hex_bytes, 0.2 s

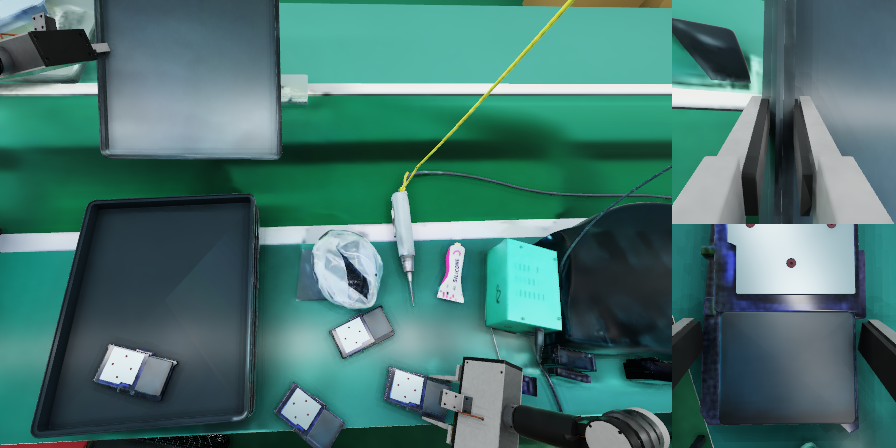R 209 718 -28, -44 89 12, 29 1 96, 64. L -414 454 549, 29 52 80, 93 -34 -12, 9. Camera 741, 3 91 42, 100 -4 0

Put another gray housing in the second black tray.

82D7E779D7F78067FDB66800800800800800800FFF
